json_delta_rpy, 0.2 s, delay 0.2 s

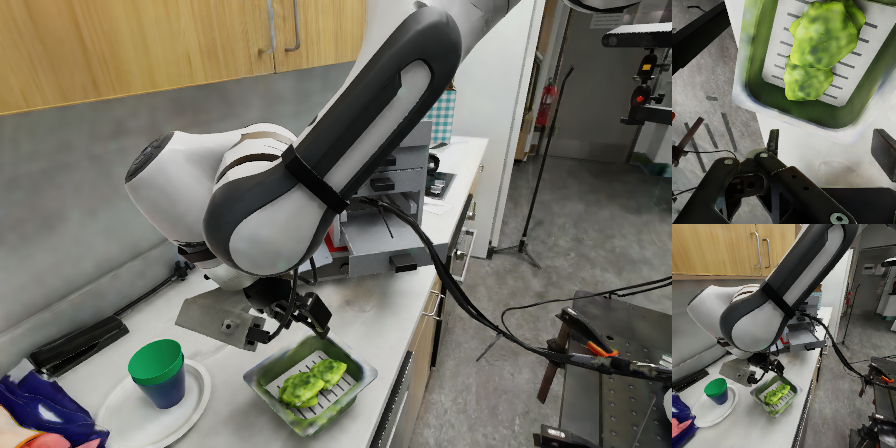R 534 214 140, -18 -41 -90, 98 5 -21, 73. Camera 241 512 545, 53 -70 -47, -80 -59 -3

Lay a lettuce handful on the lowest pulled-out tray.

{"arm": {"position": {"x": -0.4, "y": 8.8, "z": -7.7}, "rotation": {"roll": 1.6, "pitch": -2.1, "yaw": -2.2}}}
